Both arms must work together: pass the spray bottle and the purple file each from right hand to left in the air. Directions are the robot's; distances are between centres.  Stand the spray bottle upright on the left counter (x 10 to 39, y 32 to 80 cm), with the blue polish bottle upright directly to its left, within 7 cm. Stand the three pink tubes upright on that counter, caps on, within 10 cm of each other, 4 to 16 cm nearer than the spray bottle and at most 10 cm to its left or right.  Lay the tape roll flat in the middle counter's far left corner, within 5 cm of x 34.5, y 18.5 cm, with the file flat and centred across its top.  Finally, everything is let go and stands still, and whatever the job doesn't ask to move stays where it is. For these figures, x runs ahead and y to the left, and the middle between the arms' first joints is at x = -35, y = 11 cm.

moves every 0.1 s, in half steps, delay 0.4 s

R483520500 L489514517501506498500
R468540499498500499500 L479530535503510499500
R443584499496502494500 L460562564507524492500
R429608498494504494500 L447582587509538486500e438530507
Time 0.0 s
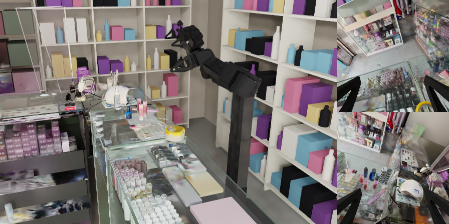C520 R502572781411532468458469585099e555586865 L508586647411533469479531593098e590586603

R422630497493504489495 L445590593511546483492e444552501
R425628496493504491495 L448578590508550484492
R424628498491506488490 L443588586514554478485
R424626498491506488493 L441578576512552479490
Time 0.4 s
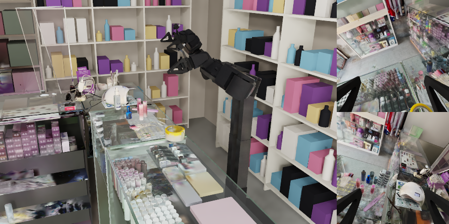C520 R493579781410529469460471587099e551589865 L502593654409536480490527596098e584589603

R423622500491508488490 L439572569508550477485
R415620505490512488494 L437572569507552475490
R411614504491510490490 L433574567503550474485
R411612504492510493493 L429580566501548475490
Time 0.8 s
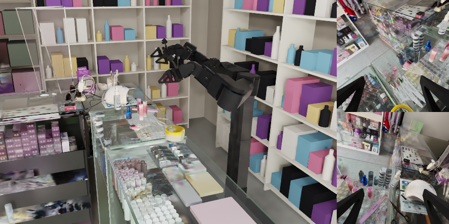C520 R477602779409529469462478590089e543593864 L492610675415548520533522592083e574600604

R408606507491512495494 L427586572496548475491
R408604503491510495500 L427592573492546474500
R404600506493510495500 L425590573491538478500
R403602510495512496500 L423590572492532482500
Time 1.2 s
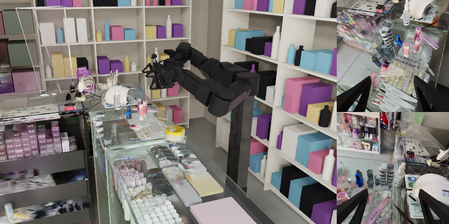C520 R462626779409531471466489593076e531591858 L483623692440560552572513568063e562607609

R412590509496510499500 L435584564492522487500
R421580508496508499500 L438578554493512489500
R439554510497506501500 L459558538496506492500
R450536508e465500462 L463546525498498495500
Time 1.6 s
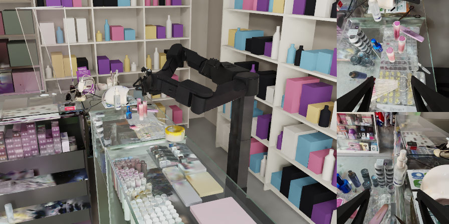C520 R445648778409532473470497595073e517594849 L472638709471570566593505536057e542609625

R471512502e480490474 L483530511
R484500503 L493520502
R492490504 L502514501
R491488501 L502514501
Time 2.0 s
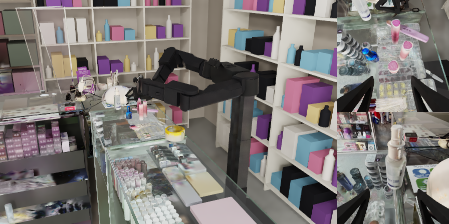C520 R433663779409532475473500596073e507599841 L463649720482574565597501525057e530612641

R490488503 L502514501
R493490502 L502514501
R498494499 L502512501
L501506503
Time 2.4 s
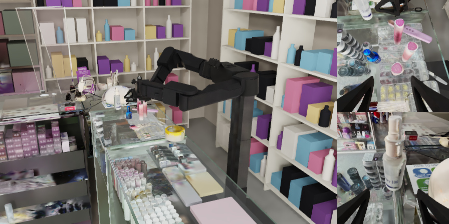C520 R431666779409533475474499596073e505598838 L461651721482574565597501526057e528613643

hold
hold
hold
L500526513
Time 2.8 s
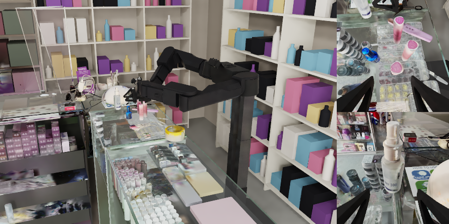C520 R431664779408532476474499597073e505598838 L461652721482574565597500526057e528614643

L501550522
L506574532
L503580533
L502564529501500498494
L500550523501500498494
L498524510500500500486
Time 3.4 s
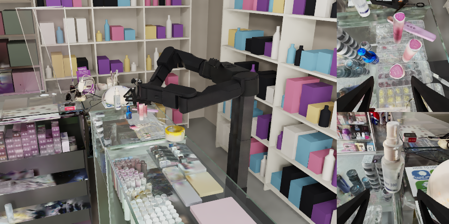C520 R431664779408532476474499597073e505598838 L461659724482574565597501526057e527617644

L497508501500498500489
L497498497500500500494
L499496497
L497496497
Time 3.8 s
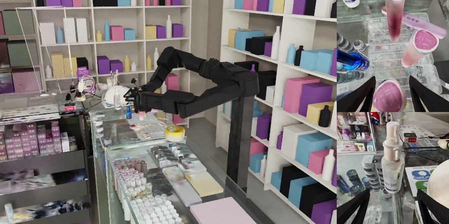C520 R431664779408532476474499597073e505597838 L462671729483574565597500525049e526624648

L498496499
L498496499500500500460
L498496499500500500460
L498496499500500500476
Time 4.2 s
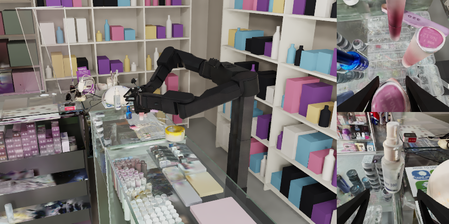C520 R431664779408532476474499597073e505597838 L461672729483574565597500525040e526624649

L500498500500500500477
L500498500500500500477
L500498500500500500477
L500470500
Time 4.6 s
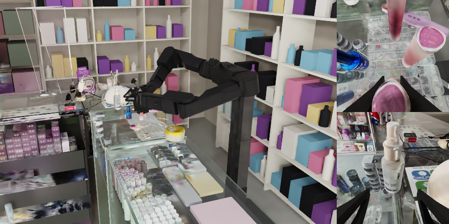C520 R431664779408532476474499597073e505597838 L461672729483574565597500525024e526624649

L501442498
L494428498
L496430499
L499460497
L501482498
L501490496
L500492494
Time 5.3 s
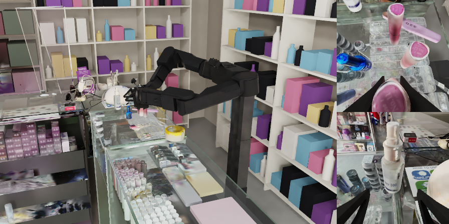C520 R431664779408532476474499597073e505597838 L461664729484575564597499525024e525620649

L499490496
L499492496
L499494497
L499496497
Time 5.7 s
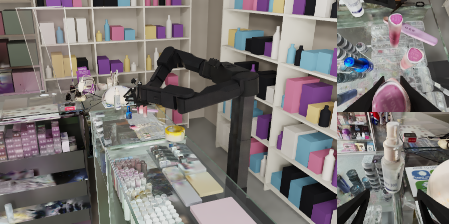C520 R431664779408532476474499597073e505597838 L461661729484575564597499525024e525618648

hold
hold
hold
hold
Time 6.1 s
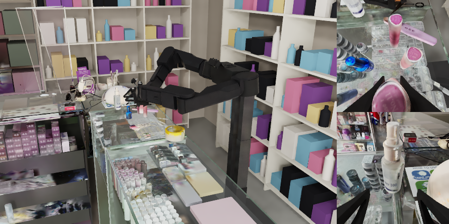C520 R431664779408532476474499597073e505597838 L461660729483575565597500525024e526618648

L503500475500496500490
L505502451
L509504410500488500490
L509506386500480500490
L518508375500478500490
L520512375501476498490
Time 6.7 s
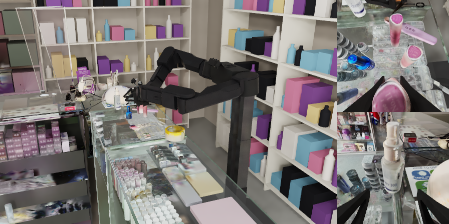C520 R431664779408532476474499597073e505597838 L462660726482574564597500526024e527618645

L524516381503474497490
L524520381503472497490
L524520381501470496490
L522518380501470496490
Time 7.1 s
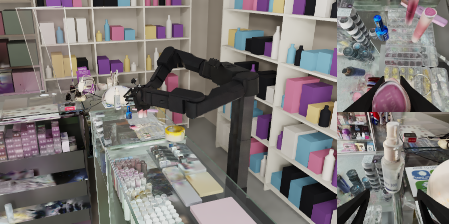C520 R431664779408532476474499597073e505597838 L462659702472575560591502541024e538617629

L523518383503472497490
L520522380503470497490
L521526378501472496490
L521526378501474496490
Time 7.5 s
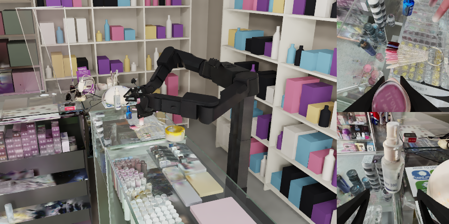C520 R431664779408532476474499597073e505597838 L465659676459574553580502560024e552618615

L518530381501478496490
L516534378501480496490
L513540400501484496490
L510544421499490496490
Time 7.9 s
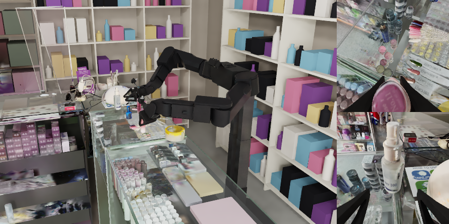C520 R431664779408532476474499597073e505597838 L469660649448574543566502576024e566618606

L506554460501494496490
L501560479501494496490
L506562496
L505556498
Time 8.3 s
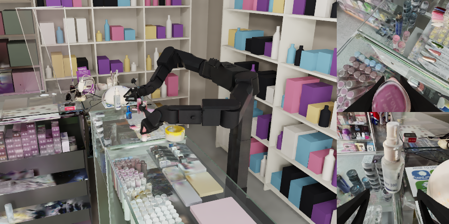C520 R431664779408532476474499597073e505597838 L472664630445573540559501580024e573618603

L503542503499500496529
L504534508499502496529
L500518511499502496525
L498510512500502494507
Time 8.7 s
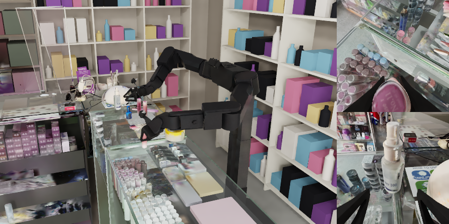C520 R431664779408532476474499597073e505597838 L472669626443573538557501582024e573620603

L496478516
L493446514
L492400510499500502500
L496378511
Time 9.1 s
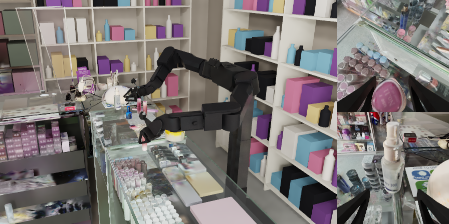C520 R431664779408532476474499597073e505597838 L472671626444573538557501582050e573620603

L498382518501500504500
L498396523499496504500
L502438558
L501462585500502500500
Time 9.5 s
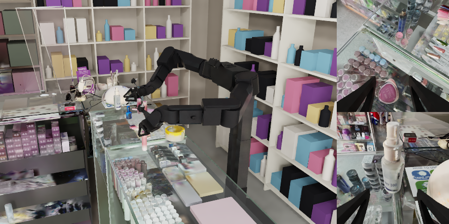C520 R431664779408532476474499597073e505597838 L471658628446575538557499582050e573616603

L505496623501502498500
L503514650
L508526673498508499500
L508534671498506499500
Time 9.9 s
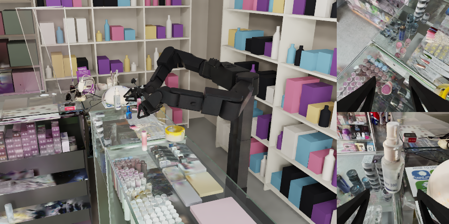C520 R431664779408532476474499597073e505597838 L471639633443574535552500585050e573608603

L513546669499506496504
L513552664500506494500
L513548664499506496500
L512546662499504496500
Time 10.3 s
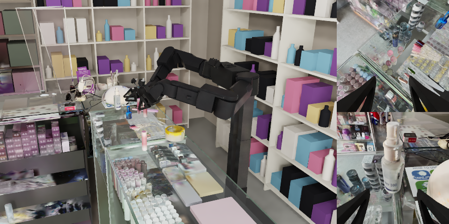C520 R431664779408532476474499597073e505597838 L469637657439573532547501588050e567608606

L514546660499504496500
L514546660499504496500
L513546658499504496500
L512544655
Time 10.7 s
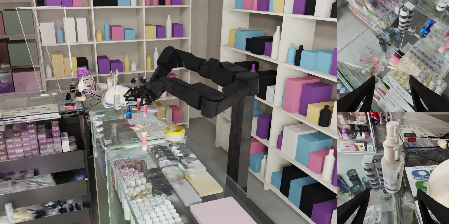C520 R431664779408532476474499597073e505597838 L469642685438573530544500590053e552610616

L512542638499504496500
L507540617
L501536581
L500532559498498495500
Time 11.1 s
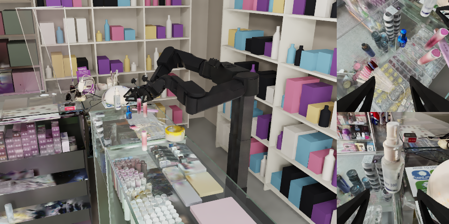C520 R431664779408532476474499597073e505597838 L470646714438573529542500591053e535612633

L498526529
L500522513
L501520503
L500520500
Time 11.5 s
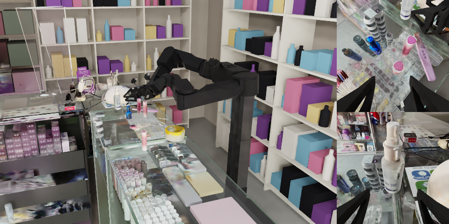C520 R431664779408532476474499597073e505597838 L471650735438573530543500590053e525614650

L500520500
L500520500
L502516501
L501508503
hold
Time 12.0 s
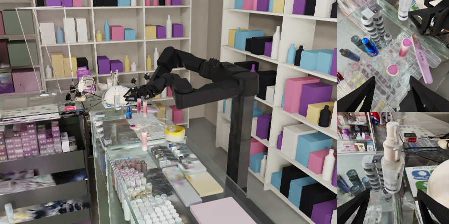C520 R431664779408532476474499597073e505597838 L471650737439573529543500590053e523614653

hold
hold
hold
hold
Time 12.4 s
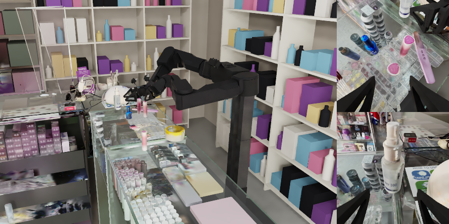C520 R431664779408532476474499597073e505597838 L471652737439574529543500591053e523615654

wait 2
L492524505
L481550510
L476576513
L471580511
L472568507
L476556506
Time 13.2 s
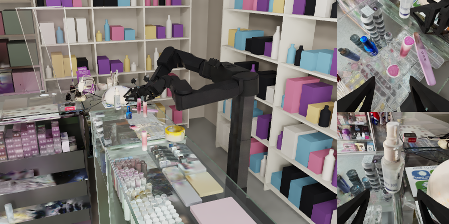C520 R431664779408532476474499597073e505597838 L470655738439574529543500590053e523617655

L487528502500498500487
L494508500500500500487
L496496499499500502492
L497494497
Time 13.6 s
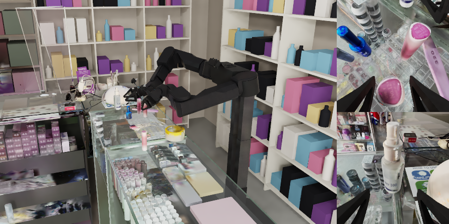C520 R431664779408532476474499597073e505597838 L465669741440574529543500590053e522626658

L498494499
L497494501
L498494499502500501461
L498496499502500501461
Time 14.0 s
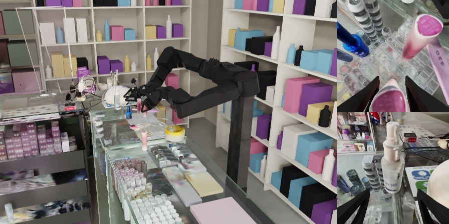C520 R431664779408532476474499597073e505597838 L464672741440575528543500590040e522628660

L498496499500500500476
L499498497500500500477
L498496499500500500477
L498496499500500500478
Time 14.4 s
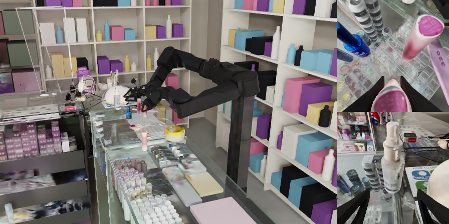C520 R431664779408532476474499597073e505597838 L464672741440574528542500591024e522627659

L499470497
L501442498
L498426499
L501430504
L505466504
L503486503
L504496501
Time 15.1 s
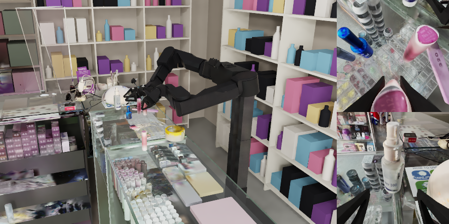C520 R431664779408532476474499597073e505597838 L463667740440575527542501591023e522625659

L504496501
L505496504
L505496504
L504496501
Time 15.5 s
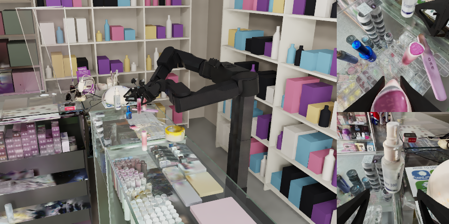C520 R431664779408532476474499597073e505597838 L463661740439574528542501591023e521620659

hold
hold
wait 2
L504500472
L509500446
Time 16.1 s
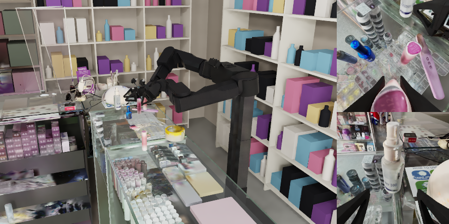C520 R431664779408532476474499597073e505597838 L464660741439574528543500590023e522620658

L516504397500494500490
L523506372500492500490
L529506362500494500490
L533508363501494498490
L534510365501492498490
L531514367503492499490
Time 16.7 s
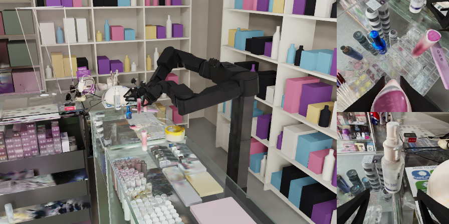C520 R431664779408532476474499597073e505597838 L466660724438574527540501592023e528620644

L534520365503492499490
L531520360501490498490
L531518360501490496490
L529516360501488498490
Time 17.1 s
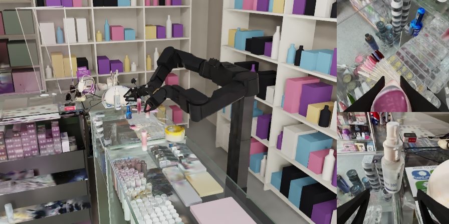C520 R431664779408532476474499597073e505597838 L471659699437574524537501593023e542619625

L531522356501488498490
L531526356501488496490
L527530355499486496490
L526530358499488496490
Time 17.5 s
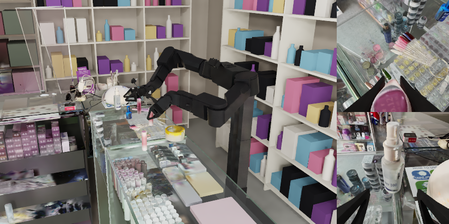C520 R431664779408532476474499597073e505597838 L477660673436573522533501594023e562619609

L520536386501490496490
L514540403501490498490
L510552448499494496490
L505560474499496496490
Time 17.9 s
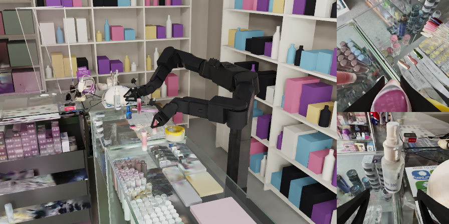C520 R431664779408532476474499597073e505597838 L483662647435573520530501595023e581617600

L505560491
L508562490498498493490
L506544496500498494530
L503530499499498496530
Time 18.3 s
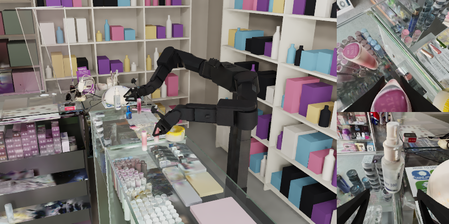C520 R431664779408532476474499597073e505597838 L485666634434572518527500596023e589617598

L499514504499500497526
L499506508499500496506
L496476511
L493444512
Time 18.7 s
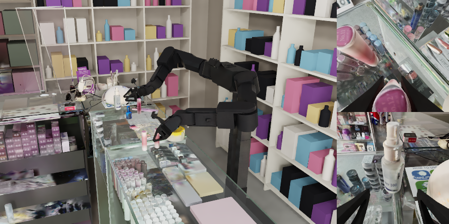C520 R431664779408532476474499597073e505597838 L486672632434573518526500597036e588619598

L491398514
L492374510501506504500
L491380514500506506500
L488394515
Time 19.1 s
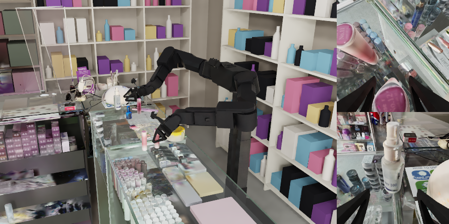C520 R431664779408532476474499597073e505597838 L486668633437576517525500597051e588617598

L482434543500504500500
L470456570499506502500
L459494607500510500500
L458516623500512500500
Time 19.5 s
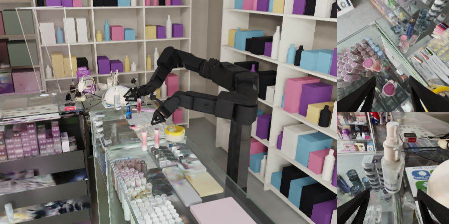C520 R431664779408532476474499597073e505597838 L485647634436574518527500596051e588611598

L454530632498512499507
L456542633497512497507
L455548635499512496507
L455550630499510496500
